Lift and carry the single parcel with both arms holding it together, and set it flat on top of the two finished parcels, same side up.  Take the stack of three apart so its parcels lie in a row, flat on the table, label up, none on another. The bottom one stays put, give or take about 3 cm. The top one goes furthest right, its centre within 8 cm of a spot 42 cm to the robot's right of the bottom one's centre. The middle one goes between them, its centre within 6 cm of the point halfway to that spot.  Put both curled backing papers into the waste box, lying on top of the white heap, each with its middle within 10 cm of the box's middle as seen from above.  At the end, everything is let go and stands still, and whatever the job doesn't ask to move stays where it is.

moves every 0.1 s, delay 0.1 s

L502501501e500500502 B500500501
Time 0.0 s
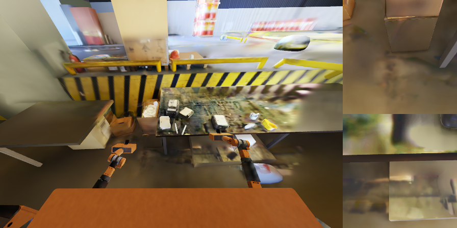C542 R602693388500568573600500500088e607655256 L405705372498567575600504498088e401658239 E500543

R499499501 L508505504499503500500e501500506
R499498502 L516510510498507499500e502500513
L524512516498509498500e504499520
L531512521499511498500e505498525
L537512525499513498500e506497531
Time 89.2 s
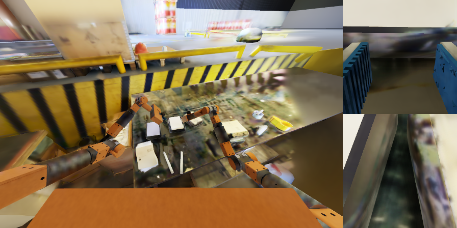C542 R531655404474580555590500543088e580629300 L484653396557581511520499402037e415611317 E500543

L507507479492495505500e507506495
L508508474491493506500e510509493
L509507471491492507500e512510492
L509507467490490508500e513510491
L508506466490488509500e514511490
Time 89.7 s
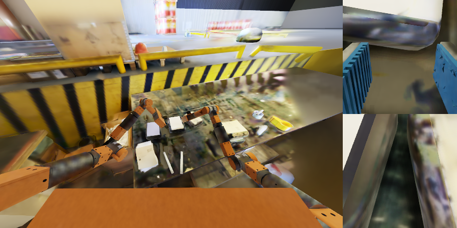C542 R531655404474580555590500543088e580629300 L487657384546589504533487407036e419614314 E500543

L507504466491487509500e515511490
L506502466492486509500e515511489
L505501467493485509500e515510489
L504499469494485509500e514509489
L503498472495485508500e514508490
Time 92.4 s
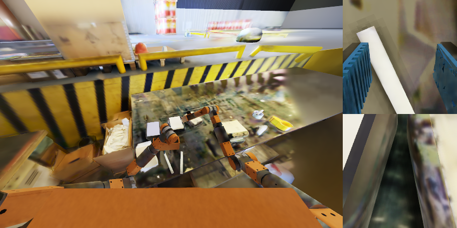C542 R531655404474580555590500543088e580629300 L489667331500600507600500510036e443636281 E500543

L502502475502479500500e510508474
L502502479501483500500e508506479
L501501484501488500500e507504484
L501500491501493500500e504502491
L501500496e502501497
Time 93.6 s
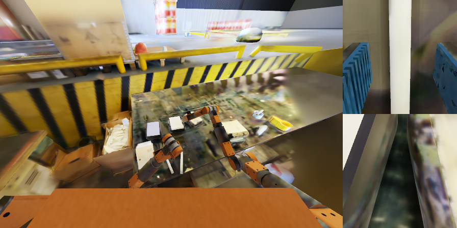C542 R531655404474580555590500543088e580629300 L490668319496599509591499542036e447640269 E500543

L499507499
L499506498
L500506498
L500505499
L500504499
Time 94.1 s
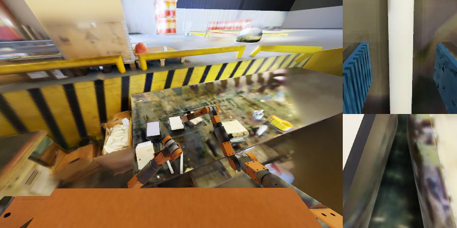C542 R531655404474580555590500543088e580629300 L490671319497599509591499542036e446641268 E500543

L500505499
L500505499
L500504499
L500504500
L499505500
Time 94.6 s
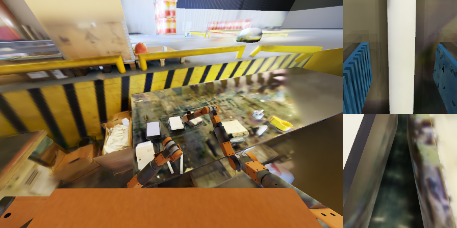C542 R531655404474580555590500543088e580629300 L490673318497599509591499542036e445642267 E500543

L499505500
L500505500
L500504500
L500503500
hold
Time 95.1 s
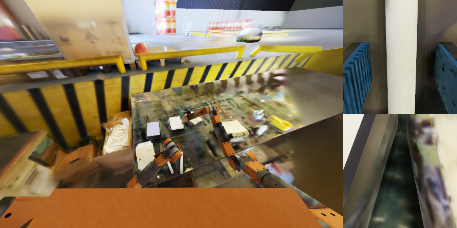C542 R531655404474580555590500543088e580629300 L490675319496599510591499542036e445643266 E500543

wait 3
L500501500500500500495
L500501500500500500495
L500501500500500500492
L500501500500500500492
L500501500500500500492
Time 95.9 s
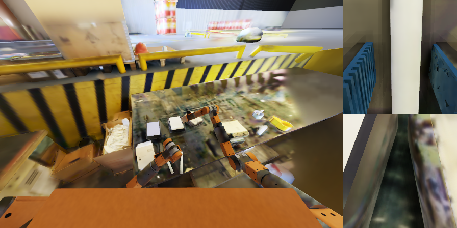C542 R531655404474580555590500543088e580629300 L490675318496599509591500542031e445643266 E500543

L498504497499500500492
L499501499499500500492
L500500500500500500492
L501501500500500500492
L501501500500500500492
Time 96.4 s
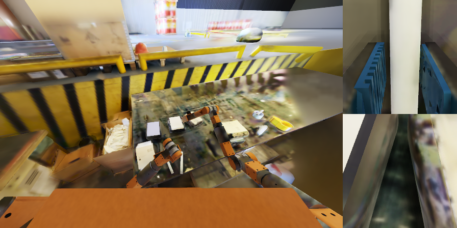C542 R531655404474580555590500543088e580629300 L490675318496600509591500542018e445643266 E500543

L500500500500500500493
L500500500500499500493
L501501501500499500495
L501501500500500500495
L500494500500500500506
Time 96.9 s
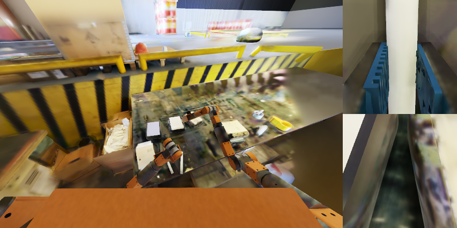C542 R531655404474580555590500543088e580629300 L490675318496600509591500542014e445642266 E500543

L500488500
L500487500
L501487501
L501487501
L500486501
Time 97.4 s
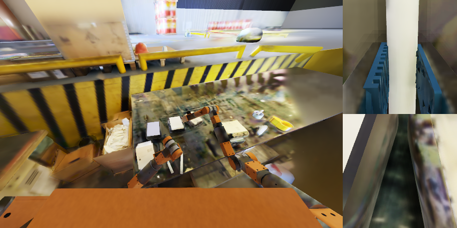C542 R531655404474580555590500543088e580629300 L490671318496600508591500542014e447641267 E500543

L500485501
L501485500
L501486500
L501487501
L500486501
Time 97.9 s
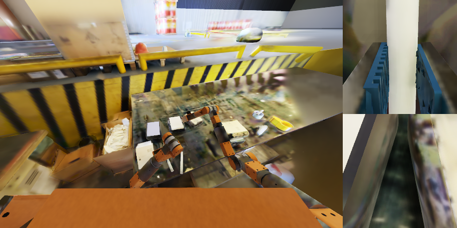C542 R531655404474580555590500543088e580629300 L490663318496600508591500542014e450639270 E500543

L500485501
L501487500e500495510
L501488500e499496510
L500487502
L500492501
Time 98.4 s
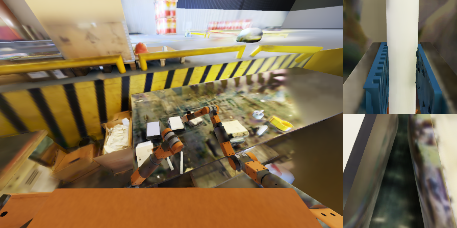C542 R531655404474580555590500543088e580629300 L490656318496600508591500542014e451636274 E500543

L500498501
hold
hold
L495500504500501501500e496500505
L481499515498502503500e485498519
L462495529497503505500e472493537
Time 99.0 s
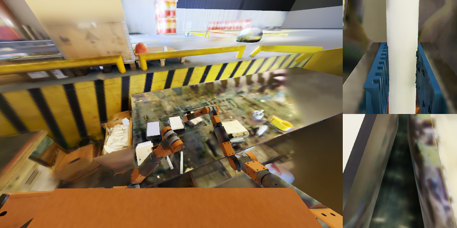C542 R531655404474580555590500543088e580629300 L488655319495600508591501541014e450635278 E500543

L445486542496503506500e461487550
L434474550496502506500e453477558
L430462552497501505500e449468560
L431452549498501503500e450462556
L439449541499501501500e455460547
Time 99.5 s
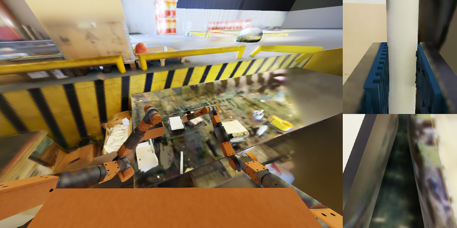C542 R531655404474580555590500543088e580629300 L458643341487599500593512535014e430625302 E500543

L453455530e464465535
L471470518500500500500e478477520
L488488507e491490508
L498498502
hold
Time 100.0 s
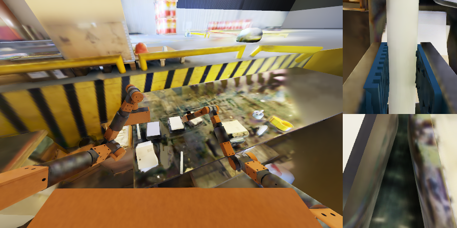C542 R531655404474580555590500543088e580629300 L441627352486599499593513534014e416612316 E500543

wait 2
L497504503500500499500e496502499
L491514511499499497500e488506497
L480528521498498495500e477510494
L466541529499497494500e467513490
L451549534500496494500e459515487
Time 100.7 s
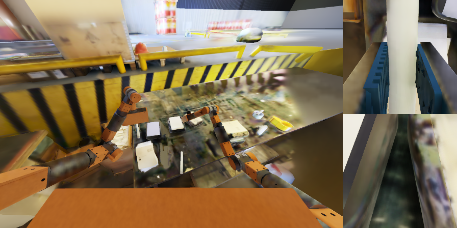C542 R531655404474580555590500543088e580629300 L436635359492600498593508535014e409615314 E500543

L437554536501496495500e455514484
L424555535503496497500e454512482
L415552530504496499500e455510481
L413545523505496501500e459507481
L420536515505497503500e465505483
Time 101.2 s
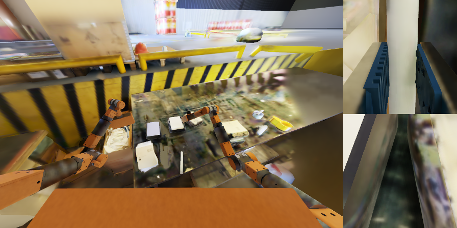C542 R531655404474580555590500543088e580629300 L400662378499600504592499540014e387621306 E500543

L435527509504498503500e474503486
L459516504e484501492
L484506500e494500497
L497501500
hold
